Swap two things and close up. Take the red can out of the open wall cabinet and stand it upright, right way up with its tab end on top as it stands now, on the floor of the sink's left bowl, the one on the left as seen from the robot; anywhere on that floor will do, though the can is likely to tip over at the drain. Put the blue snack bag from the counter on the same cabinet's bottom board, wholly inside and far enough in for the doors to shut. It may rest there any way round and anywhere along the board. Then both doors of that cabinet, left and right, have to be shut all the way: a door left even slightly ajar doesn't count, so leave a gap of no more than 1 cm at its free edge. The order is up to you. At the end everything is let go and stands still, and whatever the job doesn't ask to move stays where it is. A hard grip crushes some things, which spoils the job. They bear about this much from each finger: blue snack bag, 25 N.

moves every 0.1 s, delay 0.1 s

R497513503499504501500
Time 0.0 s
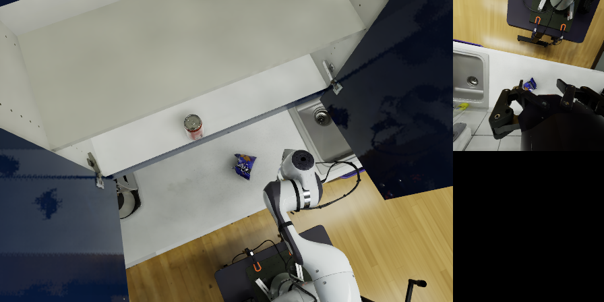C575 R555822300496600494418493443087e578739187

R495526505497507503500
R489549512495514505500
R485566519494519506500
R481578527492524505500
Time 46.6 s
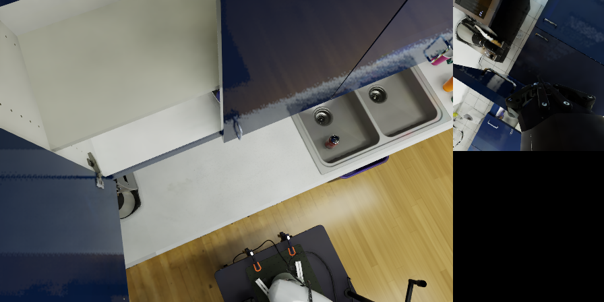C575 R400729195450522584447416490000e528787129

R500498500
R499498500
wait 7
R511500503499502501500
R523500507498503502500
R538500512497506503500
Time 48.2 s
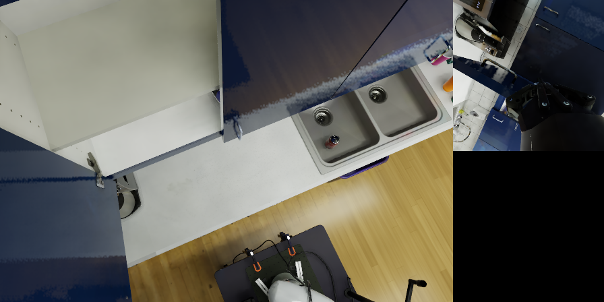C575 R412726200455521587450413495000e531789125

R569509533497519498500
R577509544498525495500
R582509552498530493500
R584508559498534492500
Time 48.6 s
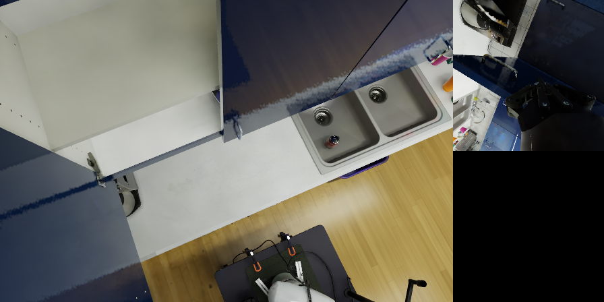C575 R427726209470524592448415506000e533791123

R582506564499537491500
R576504569499534492500
R574502573499532494500
R567501576499525497500
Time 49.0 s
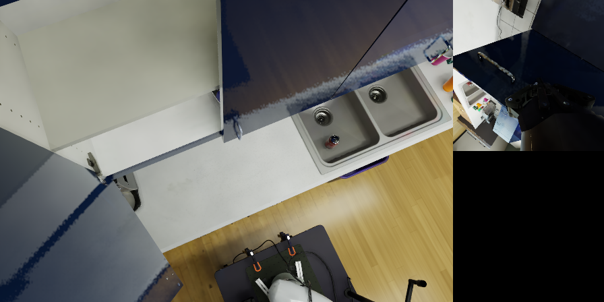C575 R448728228500528596446419524000e528791127

R562502578498519500500
R554502580498511503500
R547502583498504506500
R538503586497499509500
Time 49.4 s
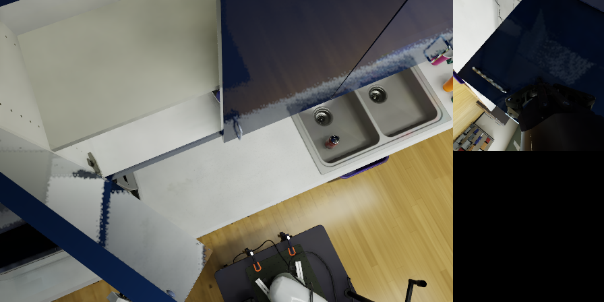C575 R464727255518528594453418533000e520789134

R531505589496495511500
R521506587495492513500
R512508586495490514500
R502509583495488515500
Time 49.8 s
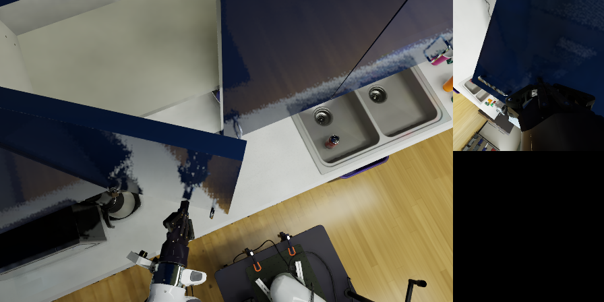C575 R472726277511531595461414533000e519783139

R494510582494487516500
R489510573494487515500
R486511565494488514500
R484510549495490510500
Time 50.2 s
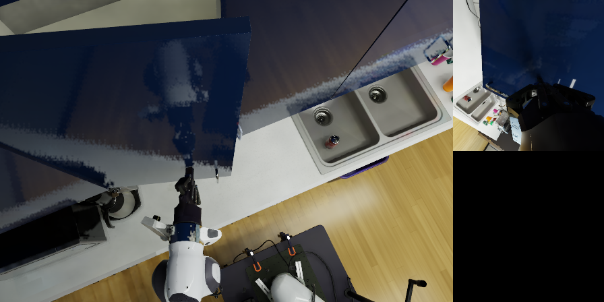C575 R474726300496533594472409531000e520771149

R482508536495492506500
R480506527496494503500
R478505523497495501500
R479506522497496500500
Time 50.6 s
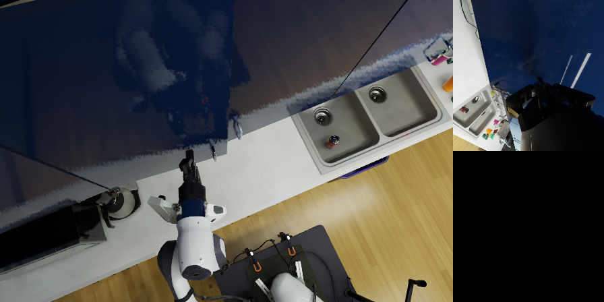C575 R472727312488535593477408532000e522763158

R481506523497496500500e503486524
R484506517497497500500e504488519
R486506511498497500500
R488506506498497499500
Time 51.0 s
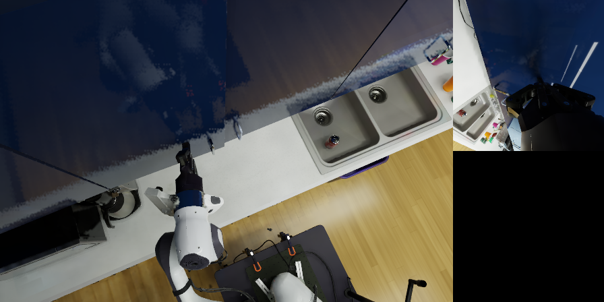C575 R470727317487536592477408533000e521762162

R489506502498498499500
R490507501
R491507501
R492507501
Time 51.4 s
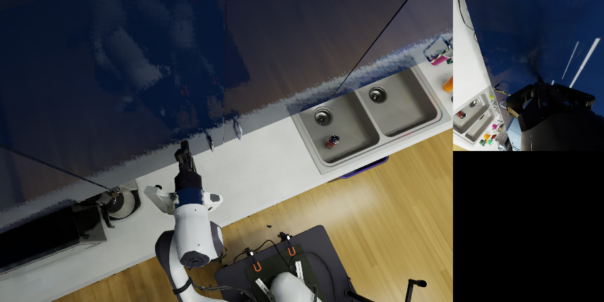C575 R469727318486536592477408533000e522760164

R495505501
R498503500
R498502500
R498502500
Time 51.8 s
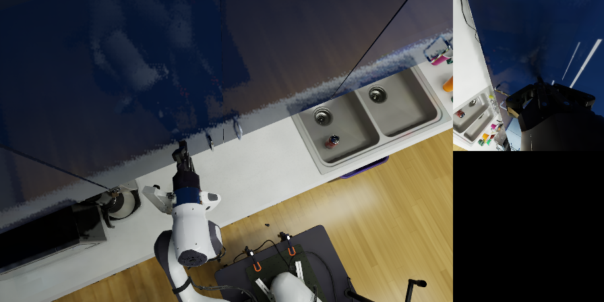C575 R468727318486537592475409533000e522760164

R498502500
R499502500
R499502500
R499502500
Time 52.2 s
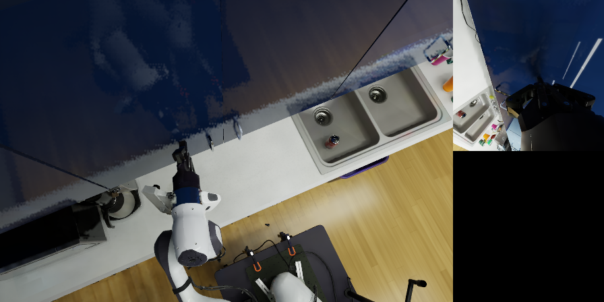C575 R468728318486537592476409533000e523760164

R499502500
R498502500
R499502500
R499502500
R503502490
R507502481
R513502467500500500540
R520503458500500500540
R523503458500501499540
R525504460500502498540
